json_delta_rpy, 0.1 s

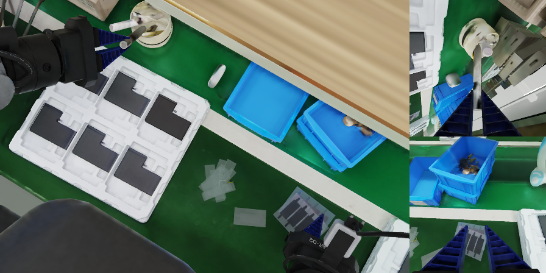R 299 -245 138, 77 5 -64, 6 -100 -1, 30. L 394 242 133, 71 -36 -60, 70 45 56, 14. Camera 177 -64 1038, 15 9 -98, 51 -86 0

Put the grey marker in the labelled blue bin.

{"left": {"position": {"x": -6.3, "y": -0.9, "z": 7.7}, "grip": 0.03}}
